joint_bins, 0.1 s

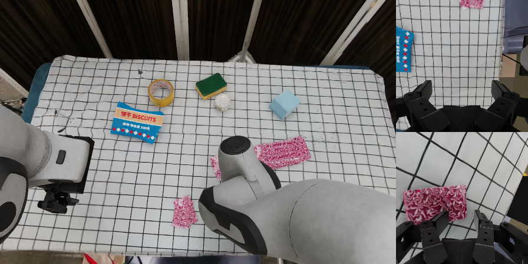R joints 10 12 9 -151 -7 137 45, 289 -151 25, -39 -19 -90, -81 -40 43, 40. L joints 0 -41 0 -154 0 112 46, 325 251 305, -1 0 -100, -100 1 1, 85. Camera 241 -11 846, 36 1 -93, 5 -100 1

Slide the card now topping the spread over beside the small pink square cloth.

125 129 125 129 125 128 125 119 128 128 128 128 128 128 128 255
